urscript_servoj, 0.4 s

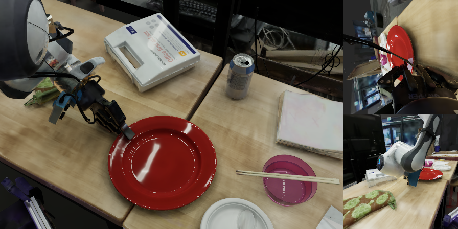R joints 36 19 17 -128 -46 95 67, 360 197 24, 20 -83 -53, -13 51 -85, 27. Camera 142 -252 719, 39 48 -78, 78 -63 0
servoj([0.6238, 0.3388, 0.3040, -2.2263, -0.8108, 1.6547, 1.1711])
rq_move(178)

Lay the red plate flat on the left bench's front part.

servoj([0.6202, 0.3370, 0.3118, -2.2294, -0.8112, 1.6564, 1.1720])
rq_move(255)
